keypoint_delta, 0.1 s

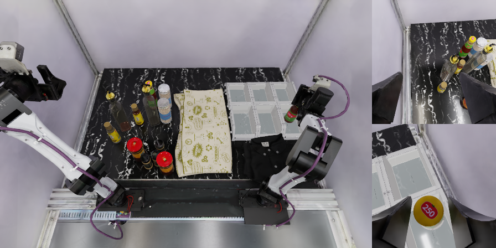R 536 782 607, 32 36 88, 94 1 -35, 56. L -425 476 440, 9 30 95, 100 -1 -9, 86. Camera 951, -1 86 51, 100 1 0

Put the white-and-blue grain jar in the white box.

R499507495498519492498521491 L500500500
